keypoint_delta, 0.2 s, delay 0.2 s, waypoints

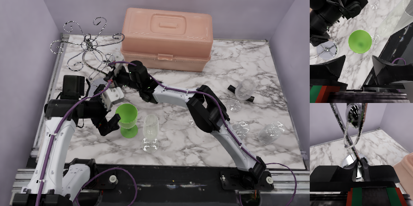R -182 826 585, -89 16 43, 43 -5 90, 10. L -127 750 362, 66 66 35, 47 0 -88, 91. Camera 936, 3 87 49, 100 -3 0

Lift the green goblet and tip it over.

R505519497509521508500522490 L530524522501500497497498505
